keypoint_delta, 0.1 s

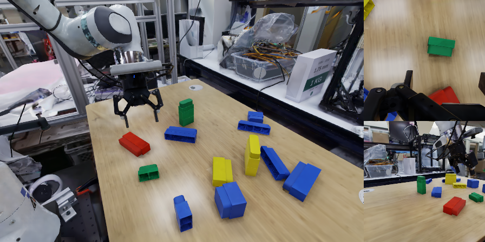R -140 322 470, 13 88 -45, -94 -3 -34, 87. Camera 474, -2 55 83, 100 4 0

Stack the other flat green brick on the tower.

R495576499516454434501461454
